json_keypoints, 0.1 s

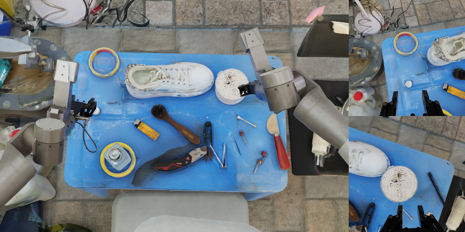R 465 -181 159, 32 9 -94, 30 -96 1, 26. L 415 260 186, 57 -10 -82, -17 -98 0, 44. Camera 104 20 1281, 24 0 -97, 0 -100 0
{"right": {"points": [426.6, -191.5, 271.8, 458.4, -158.6, 158.4, 472.1, -202.8, 158.9]}, "left": {"points": [347.3, 271.8, 284.4, 409.9, 228.4, 186.3, 421.0, 291.0, 186.3]}}

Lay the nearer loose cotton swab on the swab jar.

{"right": {"points": [396.4, -204.3, 279.3, 433.6, -167.9, 168.4, 446.8, -216.0, 168.2]}, "left": {"points": [347.3, 271.6, 284.3, 409.8, 227.9, 186.2, 420.9, 291.2, 186.2]}}
